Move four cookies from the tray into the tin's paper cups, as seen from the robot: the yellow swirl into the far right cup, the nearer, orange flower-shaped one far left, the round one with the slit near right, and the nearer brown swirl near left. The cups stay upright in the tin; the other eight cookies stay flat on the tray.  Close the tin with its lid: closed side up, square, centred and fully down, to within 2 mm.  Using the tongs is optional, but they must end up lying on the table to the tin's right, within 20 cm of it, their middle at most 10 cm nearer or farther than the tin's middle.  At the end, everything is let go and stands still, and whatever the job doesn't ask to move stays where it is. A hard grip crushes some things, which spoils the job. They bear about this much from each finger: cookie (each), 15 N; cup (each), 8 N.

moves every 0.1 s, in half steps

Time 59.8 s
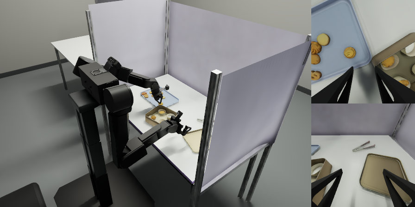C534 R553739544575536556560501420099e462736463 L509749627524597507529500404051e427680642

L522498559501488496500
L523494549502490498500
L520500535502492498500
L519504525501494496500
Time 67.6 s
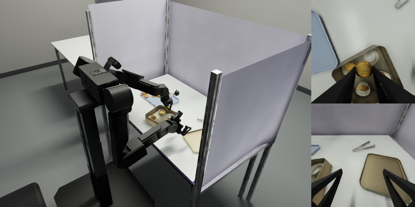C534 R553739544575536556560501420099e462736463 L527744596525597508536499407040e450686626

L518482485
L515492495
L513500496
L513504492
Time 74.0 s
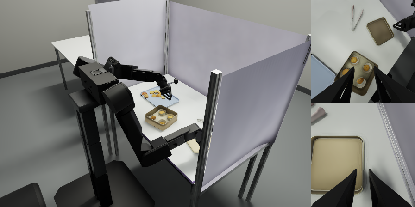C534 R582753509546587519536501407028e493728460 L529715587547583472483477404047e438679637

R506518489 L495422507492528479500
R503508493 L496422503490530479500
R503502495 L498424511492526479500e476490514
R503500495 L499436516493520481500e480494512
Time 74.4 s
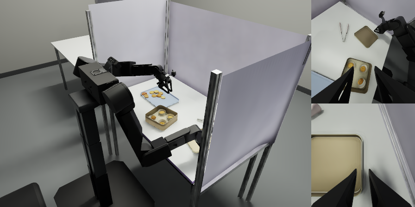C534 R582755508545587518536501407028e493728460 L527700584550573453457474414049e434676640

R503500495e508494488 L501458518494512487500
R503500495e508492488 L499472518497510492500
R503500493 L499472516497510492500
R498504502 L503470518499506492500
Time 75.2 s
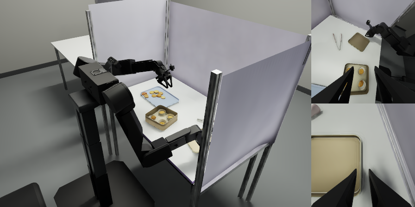C534 R583754508546587518535501406028e494727459 L526691583548565441442473423049e433675641

L500480514501504494500
L503478518499502496500
L503482516
Re507494491 L505490519
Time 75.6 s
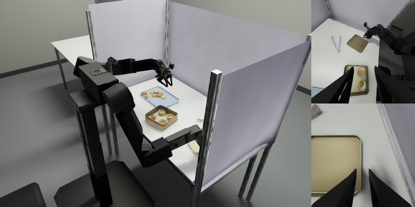C534 R582754508545587519535502406028e494727459 L526688583547563438439472426049e433674642

Re507494491 L503494516
R503498495 L502494514
R503498495 L502494514
L502494514
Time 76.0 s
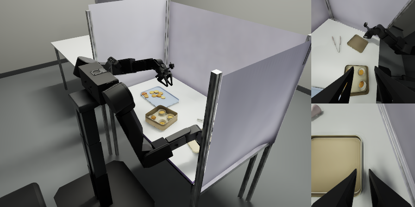C534 R583754508545587518535501406028e495726458 L526688584548563438439473425049e433674642

L502496512
L501500508
hold
hold
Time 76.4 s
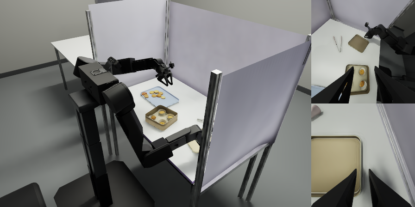C534 R583754508546587518535501406028e495726458 L527688585548563439440473425049e432674642

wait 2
R498506502
R498512502
R498516502
R496520503
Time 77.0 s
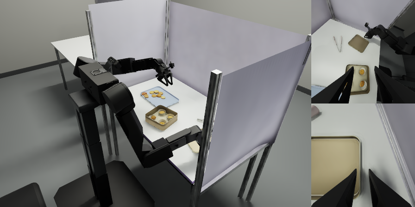C534 R584755507547587518535501406028e495726458 L527688585548563439440473425049e432673642

R494520503
R492522503
R491520506
R489522506
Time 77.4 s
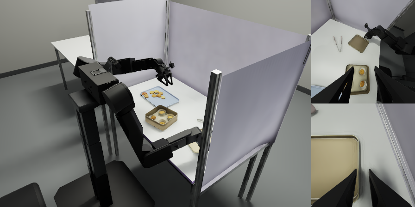C534 R584757507547586518534501406028e495726458 L527688585548563439440473425049e432673642

R489524506
R491526506
R489524506
R487516508
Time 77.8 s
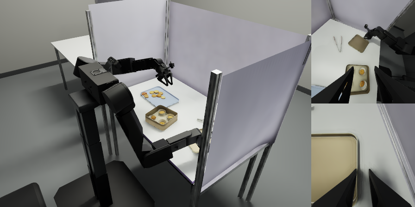C534 R585760506547586518534501406028e495726457 L527688585548563439440473425049e432673642

R487510508
R488510510
R490510510
R490510510
R490508510
R493506505
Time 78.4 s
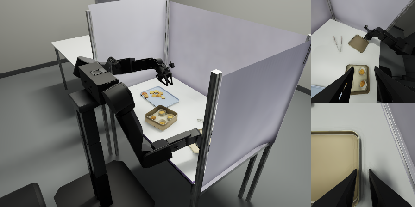C534 R583761507546587518535501406028e494727458 L527688585548563439440473425049e432673642

hold
hold
hold
R500498500500498500471
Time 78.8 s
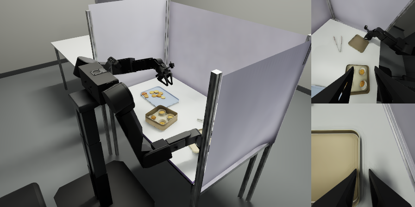C534 R583761508546587518535501406022e494727458 L527688585548563439440473425049e432673642

R500498502500498500471
R502498500500500500485
hold
hold
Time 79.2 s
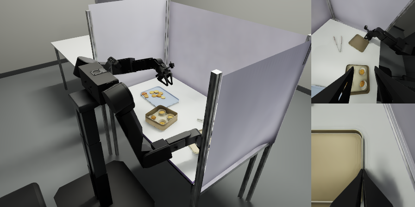C534 R583761508546587518535501407001e494727458 L527688585548563439440473425049e432673642

hold
R502486500
R502474500
R497454509505498491499
R499434516509494484499
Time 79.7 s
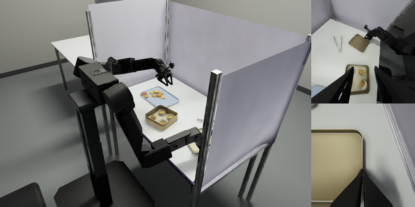C534 R582758509546587520537502407001e493727457 L527688585548563439440473425049e432673642

R491430530516490475499
R488436535521490468499
R478444536523488470499
R473450543525488469499
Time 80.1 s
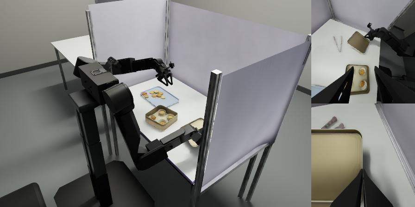C534 R579748516560572535545506411001e487729455 L527688585548563439440473425049e432673642

R475448543525488467499
R475448541525488469499
R474448539523488470499
R476448539523490470499
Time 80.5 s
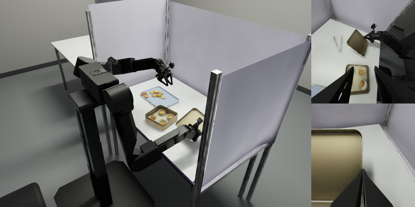C534 R575739525570550551555509417001e480731454 L527688585548563439440473425049e432673642

R475448541525488469499
R473452543523488470499
R472454539524488472499
R471454544523486470499
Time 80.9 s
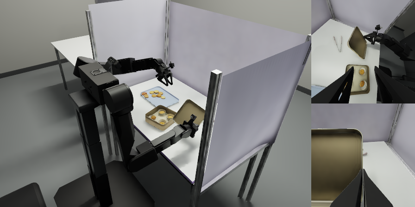C534 R570730533573523564564510424001e476732454 L527688585548563439440473425049e432673642

R471454544521486470499
R473458543520488472499
R473462543522488472499
R473464545522486472499
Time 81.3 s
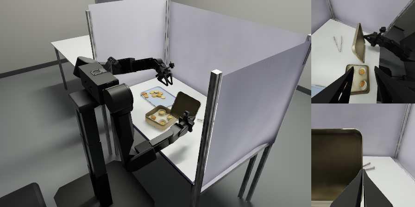C534 R565720541568495573573506432001e474732456 L527688585548563439440473425049e432673642

R477474543518488475499
R480474538518490477499
R487476533515492483499
R494480525510494488499
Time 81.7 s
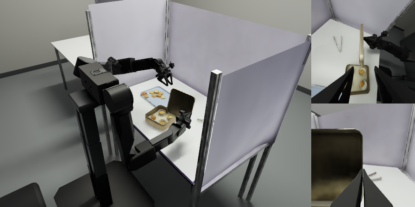C534 R560716547561477576578502437001e475733458 L527688585548563439440473425049e432673642

R500488514505498493499
R503496508
R503494506
R503492506
R503492506
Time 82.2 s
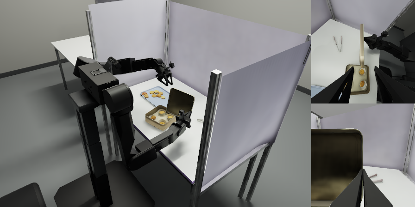C534 R560715548560475576578501438001e476733458 L527688585548563439440473425049e432673642

R503494504
R500498500
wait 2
L511512492
L522524484
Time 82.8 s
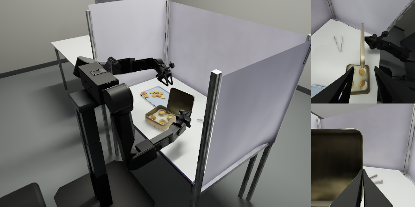C534 R560715549560475576578501438001e476733459 L528688586549563440441474424049e433674642

L524532476
L520530464
L515528467
L510528474
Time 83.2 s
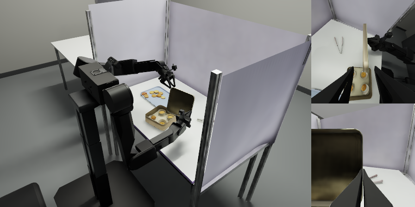C534 R560715549560475576578501438001e476733459 L532691583550563440441475424049e436675640

L508526476
L504520479
L504518479
L504520477
